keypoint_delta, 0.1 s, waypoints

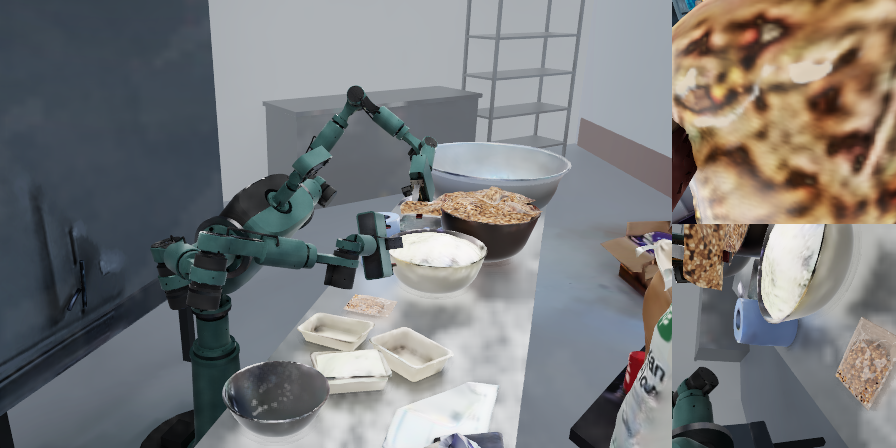R 131 584 1441, 38 36 85, 14 89 -43, 86. L 237 581 1733, -22 49 -84, 28 86 42, 59. Base. Camera 876, 0 34 94, 100 0 0

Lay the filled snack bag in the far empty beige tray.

R511510516502475497494485519 L477514477492440466520504506 B500500500
